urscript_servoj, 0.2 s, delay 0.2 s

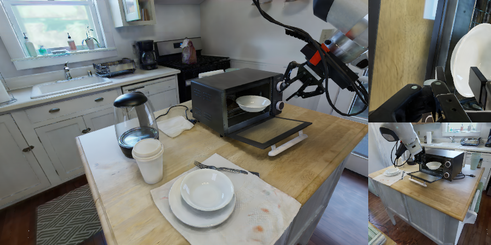R joints -3 1 -12 -141 74 168 1, 547 -170 186, 60 6 -80, 80 6 60, 32. Camera 298 463 407, 71 -53 -46, -63 -78 -7
servoj([-0.0537, 0.0157, -0.2021, -2.4555, 1.2920, 2.9265, 0.0253])
rq_move(163)

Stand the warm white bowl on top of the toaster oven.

servoj([-0.0426, 0.1806, -0.1958, -2.2956, 1.7966, 2.9643, -0.3767])
rq_move(164)
